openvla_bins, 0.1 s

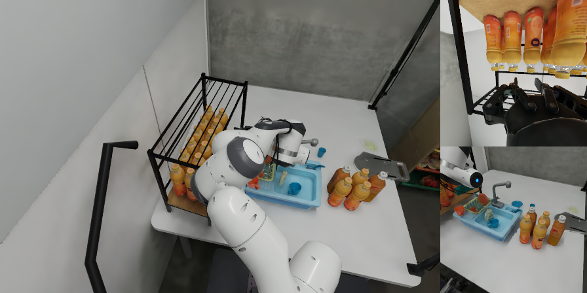R 59 -62 1149, -85 -30 43, -52 64 -56, 51. Camera 1152, 0 -65 -76

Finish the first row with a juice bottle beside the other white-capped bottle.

121 122 135 128 127 127 150
